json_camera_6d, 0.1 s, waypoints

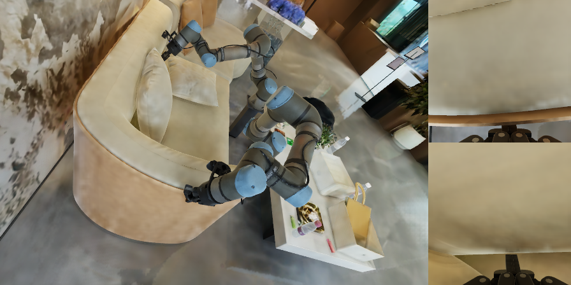R -334 -446 1265, -77 62 18, -11 -40 91, 0. L -88 198 773, -60 33 73, 77 48 41, 0. Camera 1328, 44 -59 -68
{"right": {"position": [-0.334, -0.446, 1.265], "rotation": [-0.631, -0.677, -0.379, -0.112, -0.404, 0.908], "gripper": 0.000}, "left": {"position": [-0.088, 0.198, 0.773], "rotation": [0.214, -0.811, 0.545, 0.773, 0.482, 0.414], "gripper": 0.000}}

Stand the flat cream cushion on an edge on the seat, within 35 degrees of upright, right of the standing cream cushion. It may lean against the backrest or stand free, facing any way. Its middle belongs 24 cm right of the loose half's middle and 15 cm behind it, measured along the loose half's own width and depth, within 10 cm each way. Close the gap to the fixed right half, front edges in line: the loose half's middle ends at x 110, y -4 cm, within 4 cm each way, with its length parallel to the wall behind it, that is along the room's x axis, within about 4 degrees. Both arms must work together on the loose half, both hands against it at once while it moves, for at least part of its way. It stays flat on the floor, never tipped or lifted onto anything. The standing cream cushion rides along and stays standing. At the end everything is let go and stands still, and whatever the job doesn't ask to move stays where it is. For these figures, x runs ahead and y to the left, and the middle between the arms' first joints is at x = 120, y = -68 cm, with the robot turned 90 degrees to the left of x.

{"right": {"position": [-0.339, -0.457, 1.268], "rotation": [-0.620, -0.682, -0.388, -0.114, -0.411, 0.905], "gripper": 0.000}, "left": {"position": [-0.093, 0.188, 0.777], "rotation": [0.217, -0.818, 0.532, 0.771, 0.478, 0.420], "gripper": 0.000}}
